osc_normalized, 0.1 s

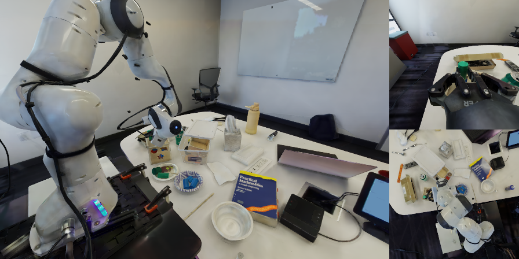R 411 357 174, 6 90 -43, 100 -6 0, 29. Camera 0 -485 631, 62 65 -44, 72 -70 -2

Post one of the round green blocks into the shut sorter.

[0.001, -0.002, 0.001, 0.000, 0.000, 0.000, 1.00]
